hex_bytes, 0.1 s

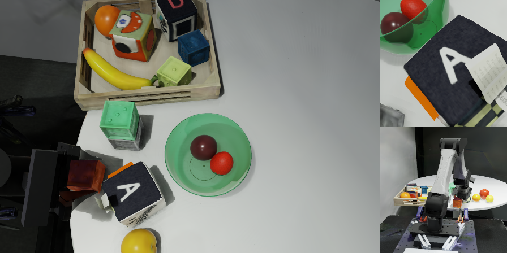R -181 503 143, 79 60 13, -12 36 -93, 55. Camera 543, -1 90 43, 100 1 0

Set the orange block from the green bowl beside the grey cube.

800800800800800800C8D
